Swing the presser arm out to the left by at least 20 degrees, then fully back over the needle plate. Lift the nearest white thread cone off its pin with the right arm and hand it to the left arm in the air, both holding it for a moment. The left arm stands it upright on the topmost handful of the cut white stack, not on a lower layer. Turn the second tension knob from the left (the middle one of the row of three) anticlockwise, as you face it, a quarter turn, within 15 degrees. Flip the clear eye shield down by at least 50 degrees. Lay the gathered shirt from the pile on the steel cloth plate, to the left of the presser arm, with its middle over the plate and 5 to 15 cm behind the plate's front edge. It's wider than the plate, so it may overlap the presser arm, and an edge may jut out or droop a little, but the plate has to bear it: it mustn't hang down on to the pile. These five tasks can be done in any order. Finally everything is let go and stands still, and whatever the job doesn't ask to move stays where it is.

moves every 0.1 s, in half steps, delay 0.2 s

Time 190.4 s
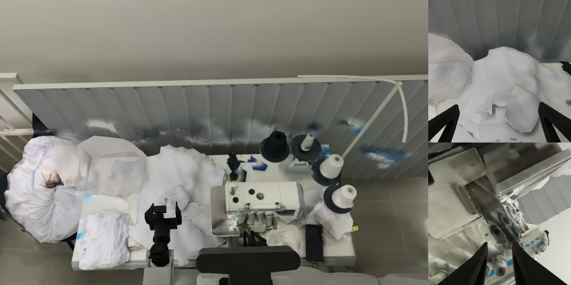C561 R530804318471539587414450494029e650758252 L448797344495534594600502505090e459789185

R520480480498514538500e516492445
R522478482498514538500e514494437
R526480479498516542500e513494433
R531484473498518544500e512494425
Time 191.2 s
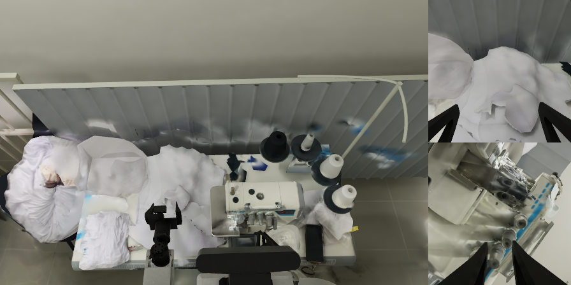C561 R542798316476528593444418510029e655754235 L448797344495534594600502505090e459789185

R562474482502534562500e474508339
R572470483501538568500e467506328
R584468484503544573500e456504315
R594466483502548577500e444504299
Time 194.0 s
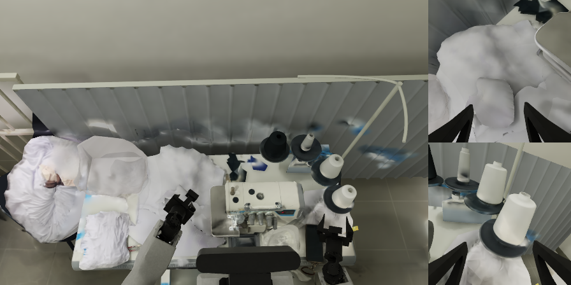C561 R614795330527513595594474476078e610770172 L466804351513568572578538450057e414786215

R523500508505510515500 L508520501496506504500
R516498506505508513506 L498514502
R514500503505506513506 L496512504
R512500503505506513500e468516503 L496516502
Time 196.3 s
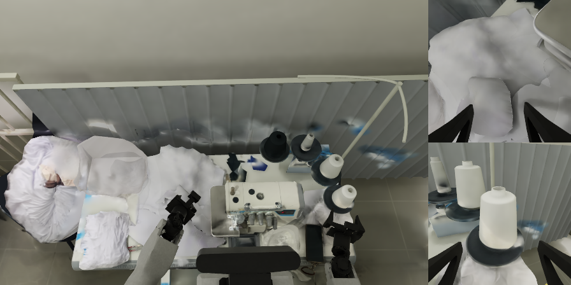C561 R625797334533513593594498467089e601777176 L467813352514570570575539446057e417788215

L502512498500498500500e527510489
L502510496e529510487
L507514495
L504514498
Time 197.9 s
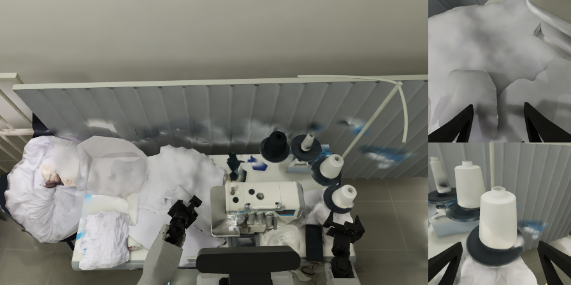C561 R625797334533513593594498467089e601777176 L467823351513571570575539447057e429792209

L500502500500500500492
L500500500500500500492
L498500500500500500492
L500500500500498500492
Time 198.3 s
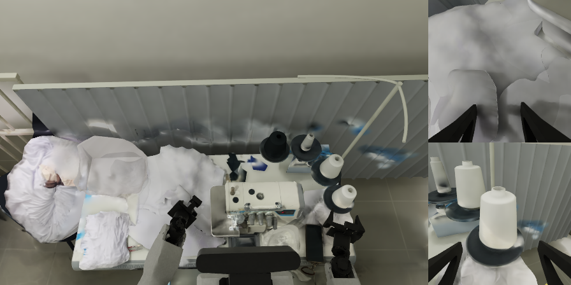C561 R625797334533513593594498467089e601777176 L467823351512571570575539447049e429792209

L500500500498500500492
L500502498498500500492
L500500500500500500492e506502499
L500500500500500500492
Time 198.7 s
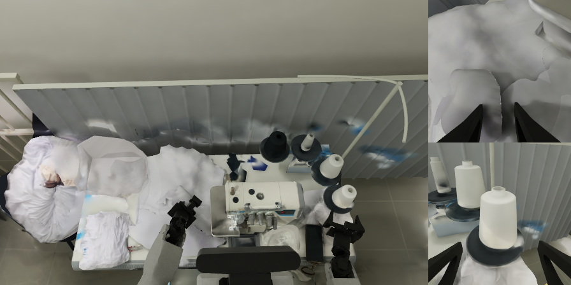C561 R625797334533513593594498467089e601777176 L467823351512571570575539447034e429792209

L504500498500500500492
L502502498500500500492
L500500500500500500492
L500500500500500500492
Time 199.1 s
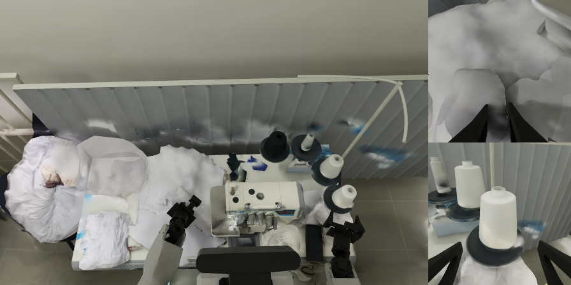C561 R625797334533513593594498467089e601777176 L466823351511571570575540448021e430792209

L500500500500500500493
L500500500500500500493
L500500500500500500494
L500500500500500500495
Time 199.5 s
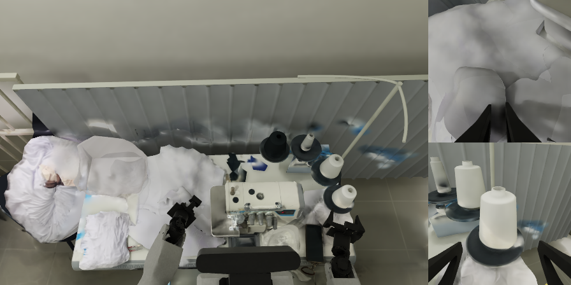C561 R625797334533513593594498467089e601777176 L467823351512571570575539448016e430792209

L500500500500500500506
hold
hold
hold
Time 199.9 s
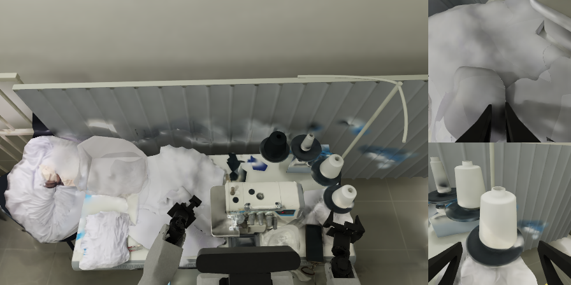C561 R625797334533513593594498467089e601777176 L467823351512571570575539448015e430792209

hold
R506506521 L500480498
R512510543 L502460498
R516512558 L502440496
R518508562 L502420500e501502510
R517506554 L500414500e503504512
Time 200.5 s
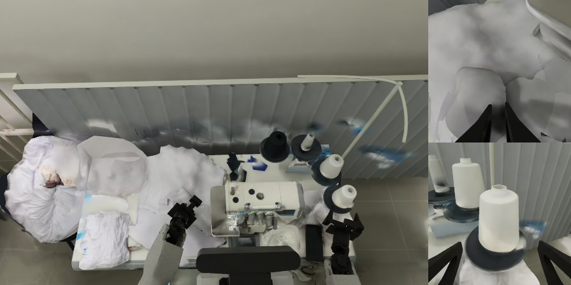C561 R626799338534514593594499466089e601779180 L468820350512572568576537447015e430792209

R513508548 L500412502504498500506
R512504539 L508410503
R511506535 L506408505504502500500e591524511
R511504533e497514532 L520414502504510498500e560518518
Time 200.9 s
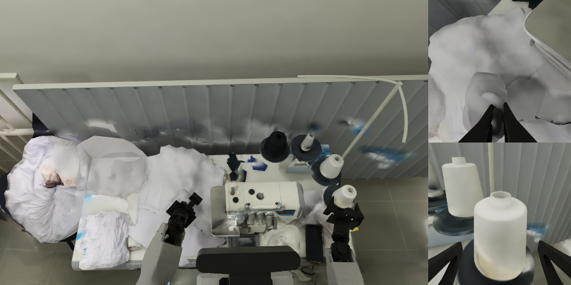C561 R629800348534513593594499466089e603783189 L468806347512573567575538445012e430792210

R511504533e497514532 L536418502507522495500
R506502521 L534436503508532497500
R503502508 L524454504508534501500e483500524
R502502500500500500493 L528470503506536501500e502502520
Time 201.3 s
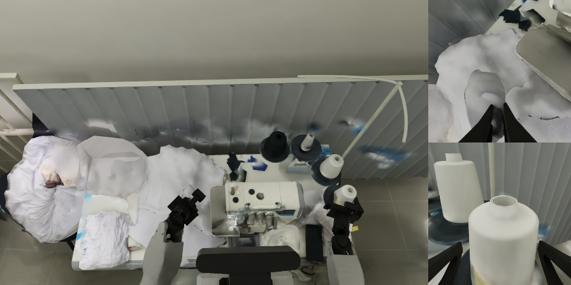C561 R630801354533513593594499467089e604786195 L474792346522572566570536438011e439795213

R502502498500500500493 L534474503508534499500
R500502498500500500486 L540482502506538497500
R500502500500500500486 L534488501504536498500
R500502500500500500486 L530492503506536499500e479498530
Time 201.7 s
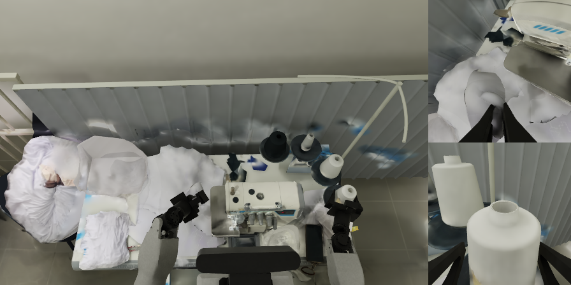C561 R630801355533513593594499466080e603786196 L481786346539569561552538423011e436795218

R500502500500500500486 L532492503506536499500e483498532
R500502500500500500493 L534492501504536496500
R500500500500500500493 L534490503506536497500
R500500500500500500493 L528490505506534499500
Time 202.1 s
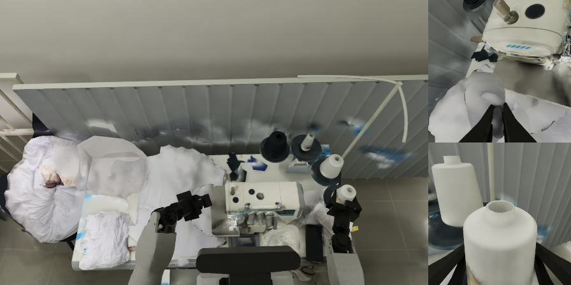C561 R631801355534513593594499466072e603786196 L486786345553567551533539414011e432794222

L524492504504530500500
L520492504504524498500
L516492506504520498500
L512494503504512498500
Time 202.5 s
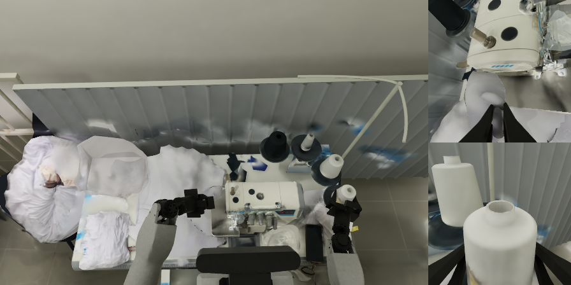C561 R631801355534512593594500466072e603786196 L494785345567565537511540409011e429793229

L508492503
L504494502
L504494500
L504494500
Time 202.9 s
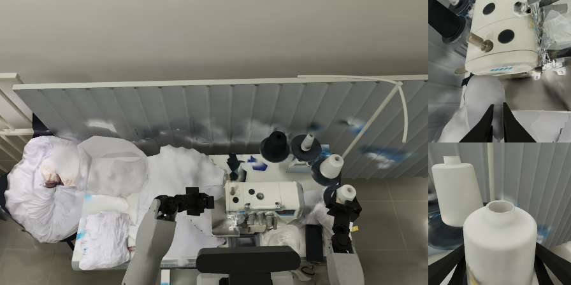C561 R631801355534512593594500466072e603786196 L495786345569565533505541409011e427793232

L504494500
L502494500
hold
hold
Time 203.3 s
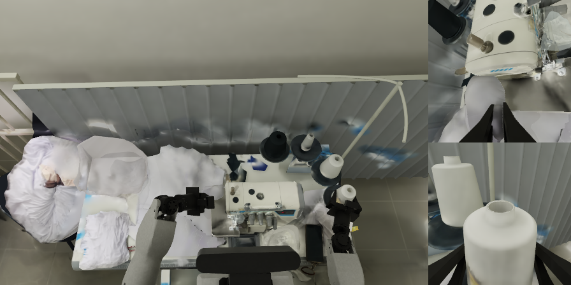C561 R631801355534512593594500466072e603786196 L495785345569564533505542409011e427793232

hold
hold
hold
hold
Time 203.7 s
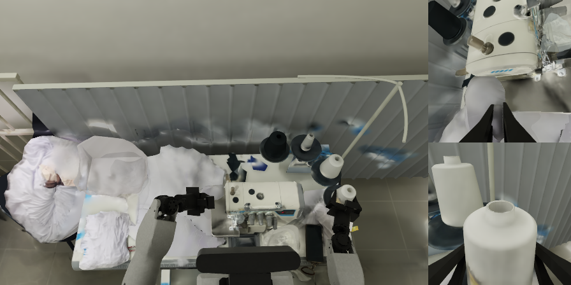C561 R631801355534512593594500466072e603786196 L495785345569564533505542409011e427793232

hold
hold
hold
hold
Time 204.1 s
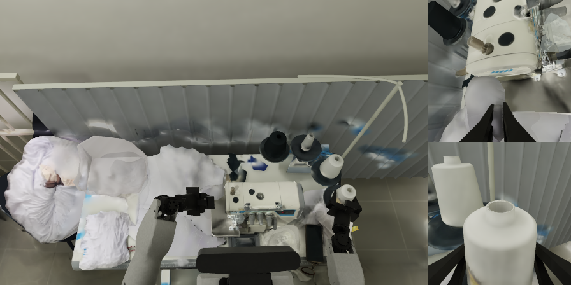C561 R631801355534512593594500466072e603786196 L495785345569564533505542409011e427793232

hold
hold
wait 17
L515516491
L530532483
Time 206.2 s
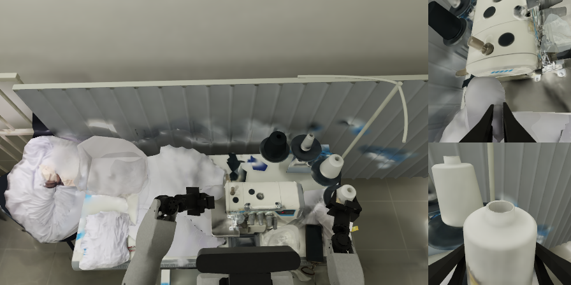C561 R631801355534512593594500466072e603786196 L495785345569564533505542409011e428793232

L535544467
L534550457
L527552448
L515550451
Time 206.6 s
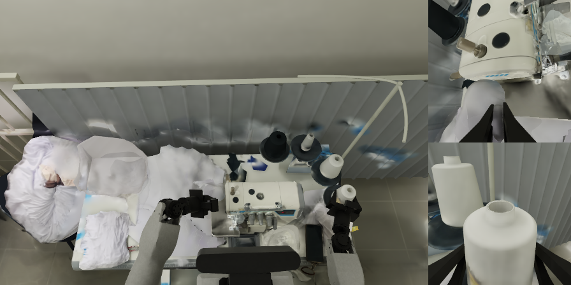C561 R631801355534512593594500466072e603786196 L499789343569564535505544410011e428793228

L505552454
L502554456
L501536470
L503534474
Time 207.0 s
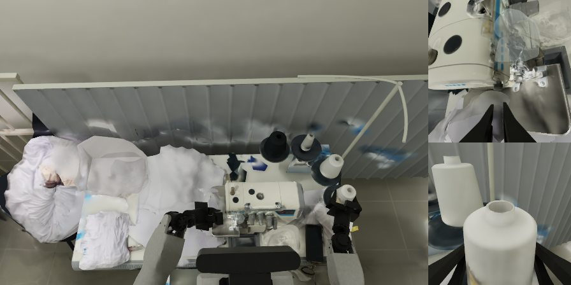C561 R631801355534512593594500466072e603786196 L503798335570563534505543410011e430793218

L500534478
L498534480
L498526484
L499526486
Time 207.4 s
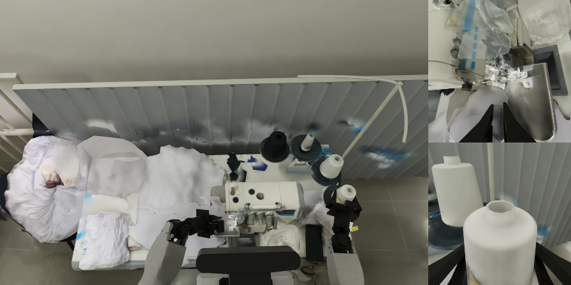C561 R631801355534512593594500466072e603786196 L504804330570563534505543410011e430792211

L499524490
L499524490
L499524490498500502506
L499524490
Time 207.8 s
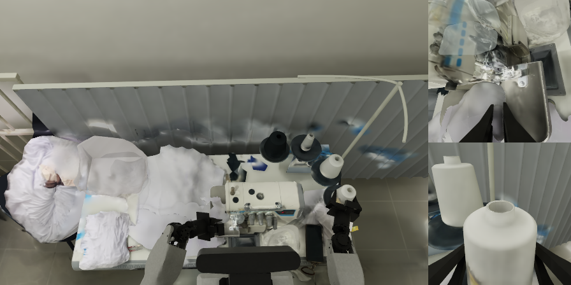C561 R631801355534512593594500466072e603786196 L504806328570562534505544410011e430792209

L499522490
L499522490
L499518490
L501512492
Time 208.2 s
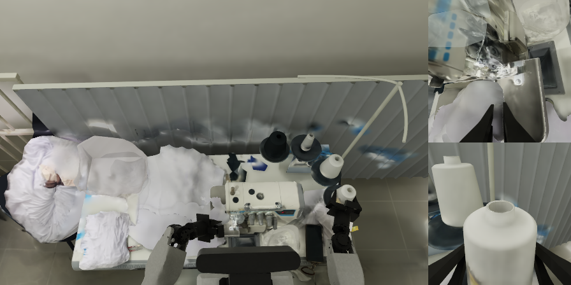C561 R631801355534512593594500466072e603786196 L504809328570562535505544410010e430792208

L501508494
L501508494
L501508494
L501508494
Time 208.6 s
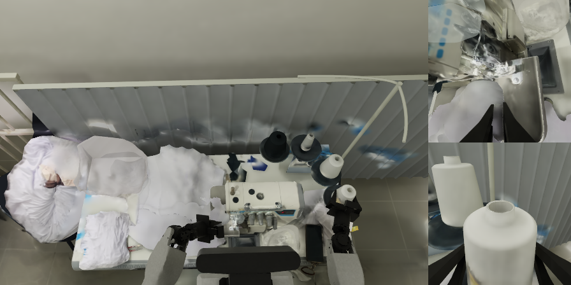C561 R631801355534512593594500466072e603786196 L504810327570563535506544410010e430791207

L503506494
L502504496
L502502496
hold
hold
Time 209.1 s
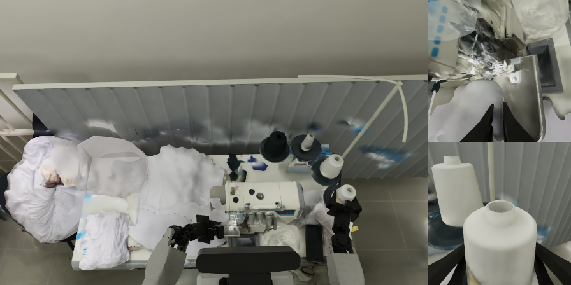C561 R631801355534512593594500466072e603786196 L504811327569563535505544410010e430791207

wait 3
L500500500500506500500
L500500500500512500500
L502500500500520500500
L504498500500522500500
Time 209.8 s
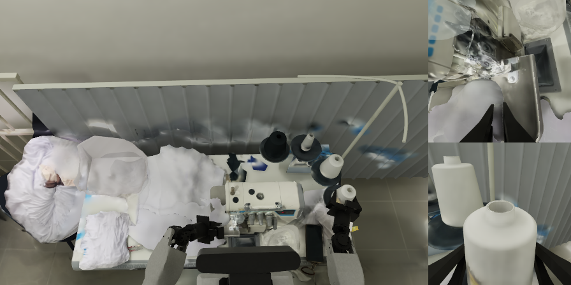C561 R631801355534512593594500466072e603786196 L504812326570564533503543410010e429791207

L504496502500520500500
L504496502500518498500
L504494502502510498500
L506494503
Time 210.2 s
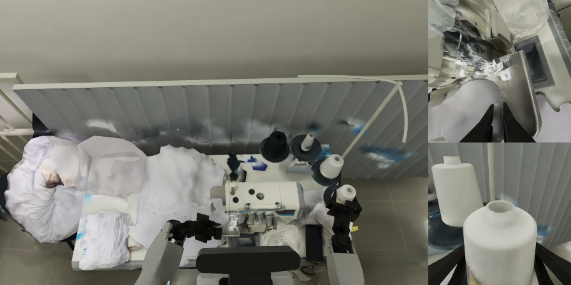C561 R631801355534512593594500466072e603786196 L503812326573565522490542410010e425791213

L508496501
L506498503
L506496503
L506496503
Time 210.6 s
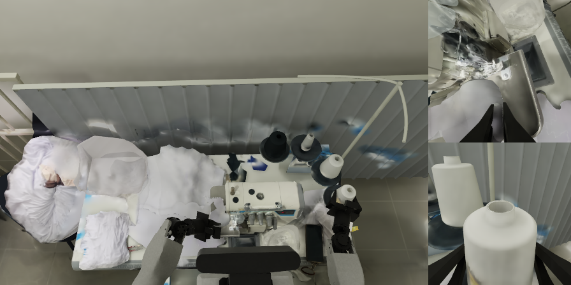C561 R631801355534512593594500466072e603786196 L503812326573565520487542410010e424791215

L506496503
L506494503
R500482500 L502494502
R500462500 L496496502
R498444500 L496496502500500498531
R502426502 L498496502500500498531
R502420502 L497496506502498498520
R500420504 L495494510
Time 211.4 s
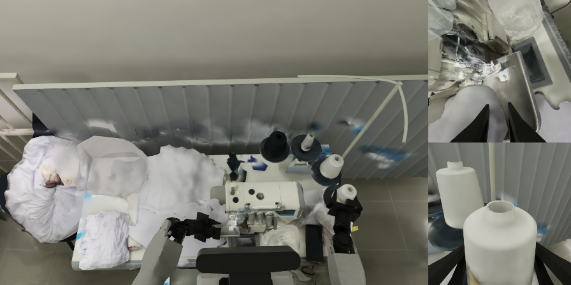C561 R630797354533516593594499466072e604786195 L503812325574564519487542410029e424791214

R498412502 L495494508
R498406502 L495494510
R494386503 L496484502
R490374503504496498490 L492472495
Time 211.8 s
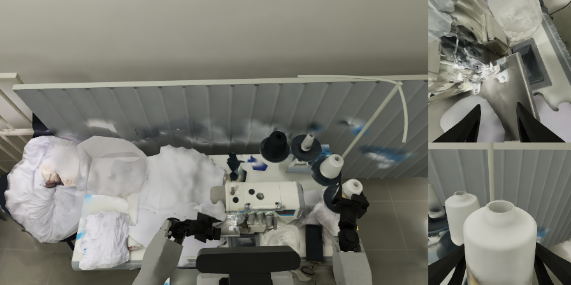C561 R630783354534516593594499466072e606785196 L503812325574564519487542410040e424791214

R452384499506484499490 L485460492498498500500
R420402494506474499490e516494502 L481454490496498498500
R393442487502466498490e514488485 L460448500491496491508
R385470482502464500490 L445444507485496484508
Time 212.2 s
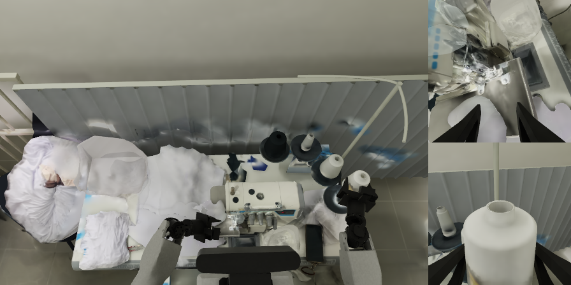C561 R626762354528514595596499472072e610784198 L502807324575563519488542410040e423790214

R381490480502462500490 L438440514483494484511
R385492480502464498490 L440442514482494484507
R385490482502464498490 L448438513482494484511
R385488482502462500490 L454432515483494484508
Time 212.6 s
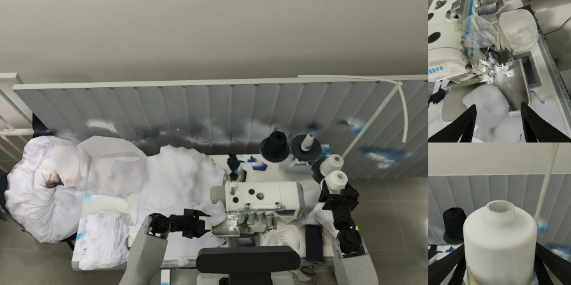C561 R602758351503515599600500497072e613781194 L492795324581556514494532405052e420789215

R383486482504462498490 L462424518486494482511
R383488482504462498490e523494514 L470420519486496482507e464486535
R383488482504462498490e520498524 L482418518486498482510e458484540
R387484485504464500490 L482418516487498487507
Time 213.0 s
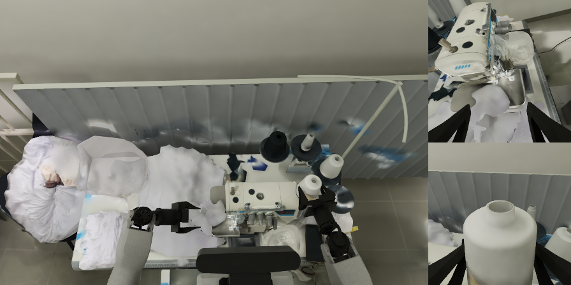C561 R579759347477516596597500524072e619778194 L484781326588547511501520402065e417788219

R385484484504464500490 L490416519489498485510
R387484485506464499490 L500414518490498483507
R387484485506462499490 L504412517490500483510e475488548
R389484487504462500490 L504410517490500483507e467482547
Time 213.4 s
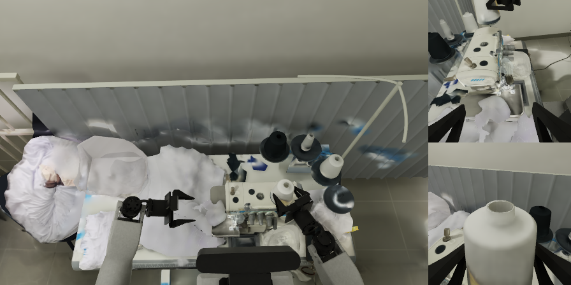C561 R555759343452515587588501548072e623778200 L480766329592537507504509401077e412786226

R391484489504464500490 L496418518491500489509
R391484489506464501490 L496422518493498489506
R389486489506464501490 L501450510497498492500
R390486491504464498490e471528584 L502482502e485490507
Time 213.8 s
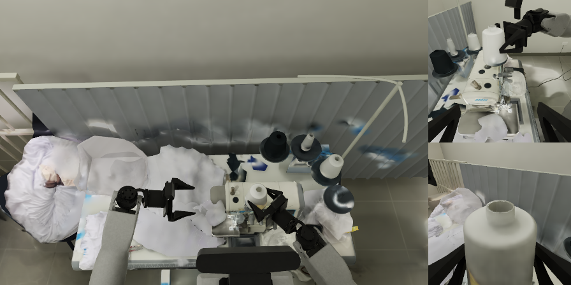C561 R534759340433515573574502567072e625780211 L481751331596528505504501400087e409785234

R396484492504466500490e464528583 Le476486500
R400480494506470503490
R416484494506474503490
R432484497504478502490
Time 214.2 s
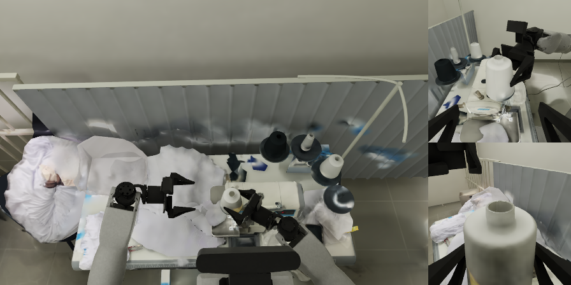C561 R511759336416515553553502584072e620785226 L482744333597523505505500400090e408784238

R466486503504490500490
R489486505 Le490494501
R500488502 Le490494501
R500492500
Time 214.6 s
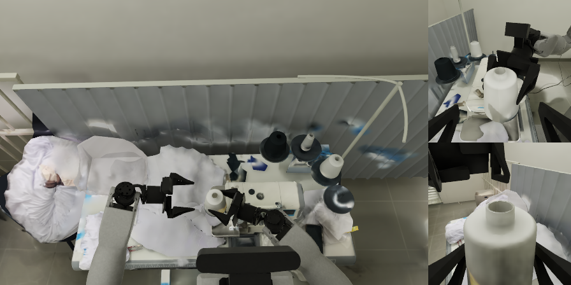C561 R496758334409514539540501592072e615788238 L481744333597524505505500400090e407783238

R500494498
R500494498
R500494498
R500494500
hold
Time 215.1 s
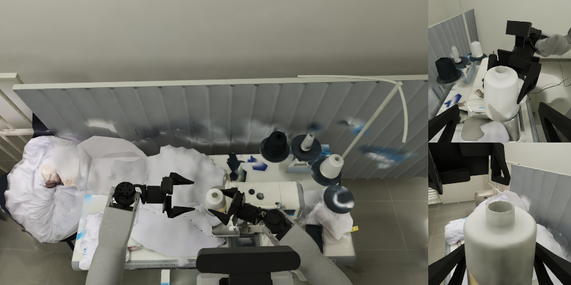C561 R496757334409514539540500592072e615788238 L481744333597524505506500400090e406783238

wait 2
L520506500
L540512500
L552516499
L552514503
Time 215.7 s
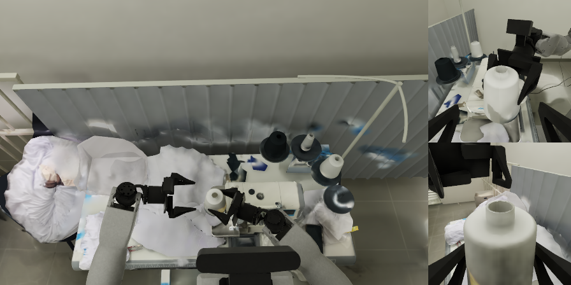C561 R496757334409514539540500592072e615788238 L484745333597524505505500400090e407783238

L544510502
L538506504
L532504505
L530504505
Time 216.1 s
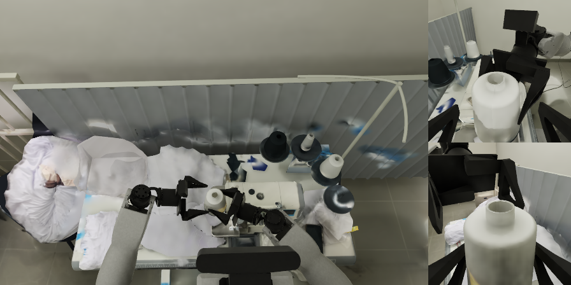C561 R496757334409513540540500592072e615788238 L494749332597524504505499400090e411786238

L528504505
L526504505
L516502504500500500494
L510500501500500500494
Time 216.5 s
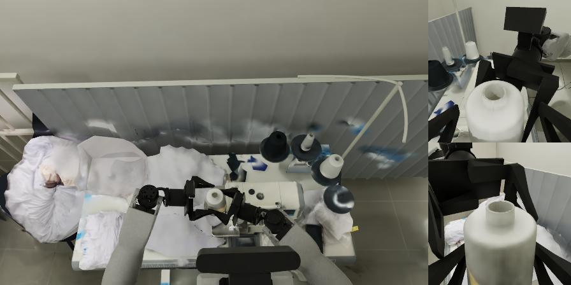C561 R496757334409514540540500592072e615788238 L499750332597524505505500400090e414787239

R494500495 L506500501498500500489
R494500495 L504500500498500500489
R496498496 L504500500500500500489
L502500502500500500489
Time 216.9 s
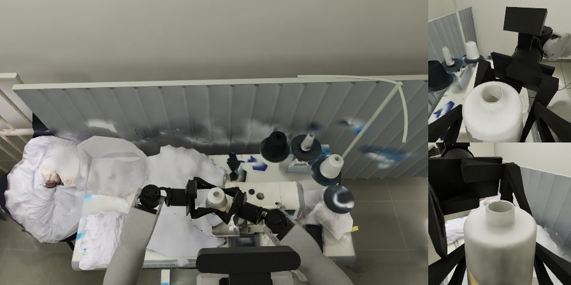C561 R497758335410514541541499591072e616787238 L500751333597524505505499400077e415787240

L502500500500500500489
L502500498500502500489
L500500498500502500489
L500500496500502500494
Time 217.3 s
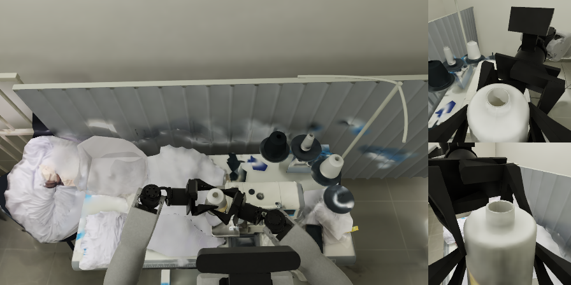C561 R497757335410514540540499591072e615787238 L500751334597525506506500400064e415787240

L500500498500500500494
L500500498500500500494
L500500498500502500505
hold
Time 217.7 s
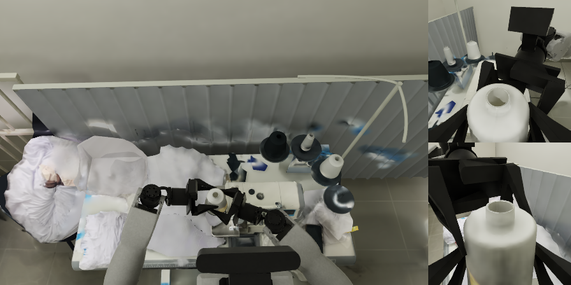C561 R497757335410514540541499591072e615787238 L500751334597525506506500400064e415787240

hold
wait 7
R500500500500500500518
R500502500500500500519
R500502502500500500514
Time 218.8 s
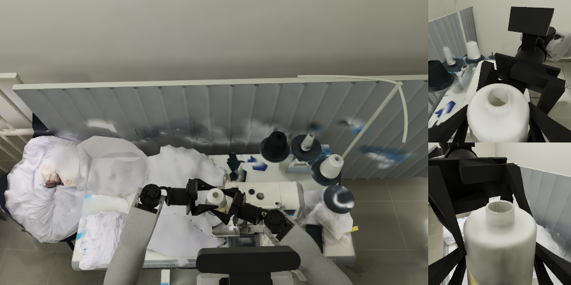C561 R497757334409514540540499591074e615787238 L500751333597525505505500400064e415787240

R502506504 L497496514502492498500
R502504504 L497496508
R502504502 L498496504
hold
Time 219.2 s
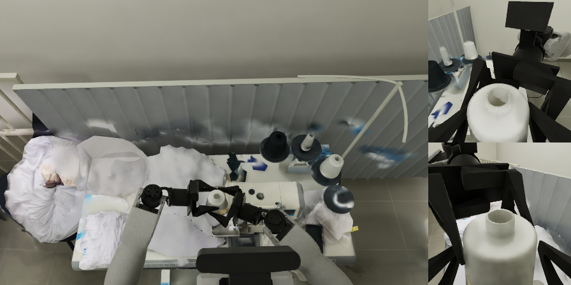C561 R497757334409513540540499592089e615787238 L501751333597525504504499400064e415787240

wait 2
R525502490 L481500508
R548502481 L462500516
R567504471 L436506522500496502500
R568508463 L419514522498492502500
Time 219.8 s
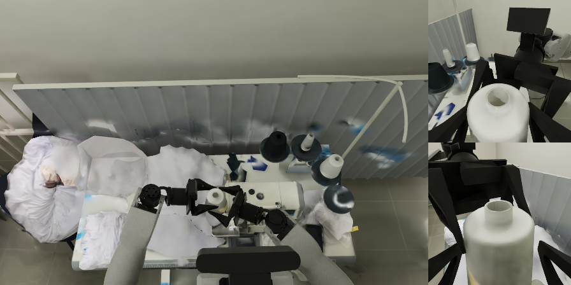C561 R499756334409513540540499592089e617786236 L500749333597523505505501400064e415787240

R570508461496504496500 L409522507498484502500
R541508474496504496500 L440526494498486502500
R541508470496506496500 L441536484496484502500
R526502481 L459526484498490500500
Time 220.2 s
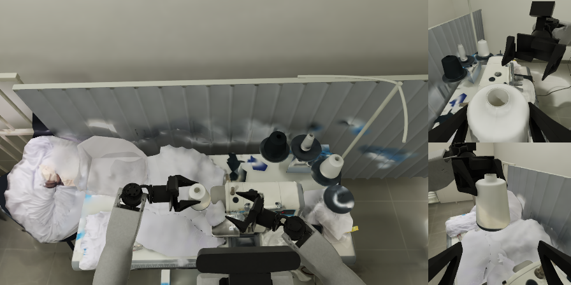C561 R513756329410514542542499591089e628780227 L483751337596523513513501401064e410785236

R543504476496508496500 L437522488500482500500
R528506479496506496500 L455524489498486502500
R547502475497512494500e522472442 L435524485498482502500
R528504477496506496500e512480457 L455524487498488500500
